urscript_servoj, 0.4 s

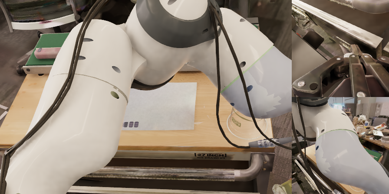R joints -4 74 -62 -126 86 67 21, 247 -246 -67, 37 73 -58, 66 -65 -39, 0. Camera -120 -195 697, 66 22 -72, 15 -98 -16
servoj([-0.0649, 1.2943, -1.0816, -2.2037, 1.5073, 1.1741, 0.3651])
rq_move(255)

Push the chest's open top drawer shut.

servoj([-0.1429, 1.3122, -1.0309, -2.1083, 1.5328, 1.1415, 0.3370])
